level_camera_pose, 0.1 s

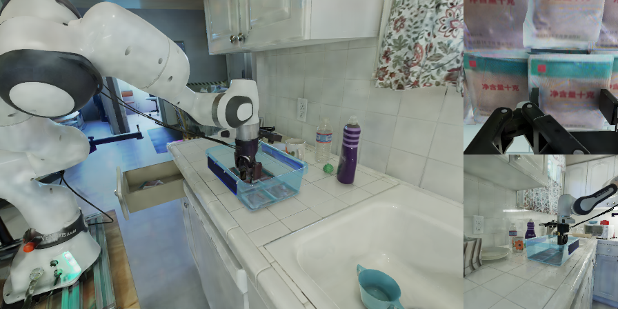R 29 399 698, 0 100 0, 46 0 -89, 65. Camera 438, -3 38 92, 100 7 0
R507600424500600500546500411065

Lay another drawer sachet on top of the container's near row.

R506603426501600502546501411055
